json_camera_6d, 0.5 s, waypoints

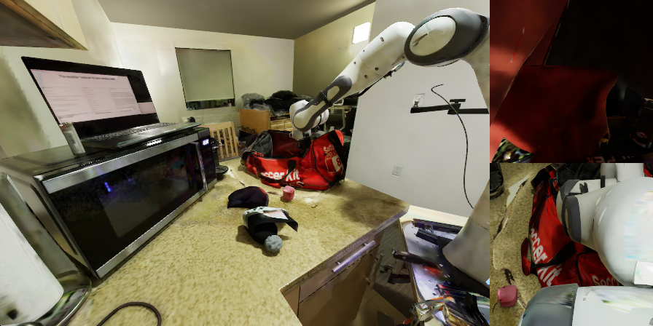R 346 22 899, 25 93 27, -50 37 -78, 88. Camera 408, -7 -93 -37
{"arm": {"position": [0.346, 0.022, 0.899], "rotation": [0.827, -0.063, -0.559, -0.502, 0.367, -0.783], "gripper": 0.088}}

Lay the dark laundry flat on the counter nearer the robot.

{"arm": {"position": [0.331, 0.034, 0.917], "rotation": [0.857, 0.060, -0.511, -0.497, 0.350, -0.794], "gripper": 0.088}}
